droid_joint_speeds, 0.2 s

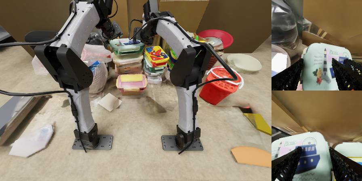R joints 20 125 135 -48 -6 20, 551 -10 282, 70 37 -62, 19 -92 -34, 72. L joints -12 116 134 -66 -7 -38, 505 142 309, 68 -2 -73, 34 -88 34, 73. Camera -86 1 553, 62 1 -78, 1 -100 -1

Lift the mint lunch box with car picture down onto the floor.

[0.00, -0.01, 0.00, 0.03, -0.03, 0.01, 0.23, 0.00, -0.01, -0.01, 0.02, 0.00, -0.01, 0.23]
